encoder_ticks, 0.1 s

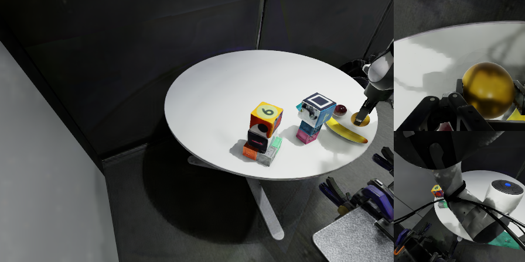R joints -31 47 0 -125 -4 171 -44, 445 -258 48, 0 0 -100, -30 95 1, 54. Camera 149 538 660, 66 -24 -71, -42 -90 -9
1694,2578,2049,631,1998,3989,1549,54

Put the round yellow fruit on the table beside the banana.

1679,2604,2055,649,1993,4002,1533,14
